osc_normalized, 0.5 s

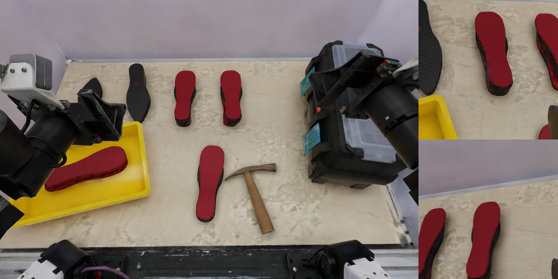R 301 -243 377, 98 17 -12, 13 -95 -29, 90. L 275 204 333, 97 -18 -18, -15 -97 18, 90. Camera 0 -7 694, 49 -1 -87, -1 -100 0

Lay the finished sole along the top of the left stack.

[0.000, 0.000, 0.000, 0.000, 0.000, 0.000, -1.00, -0.091, -0.222, -0.254, 0.079, 0.204, -0.037, -1.00]
